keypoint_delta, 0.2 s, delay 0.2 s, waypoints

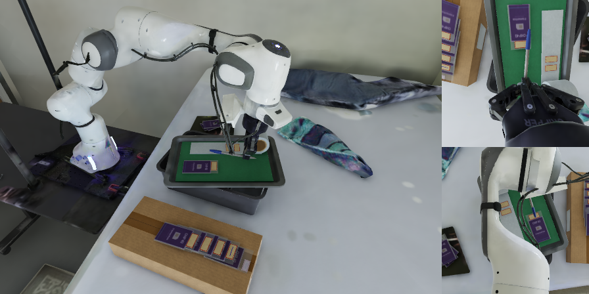R 83 534 609, -14 99 5, 8 -4 100, 7. Camera 714, 0 64 77, 100 0 0

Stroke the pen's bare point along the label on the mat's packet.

R487492491454487502453489488
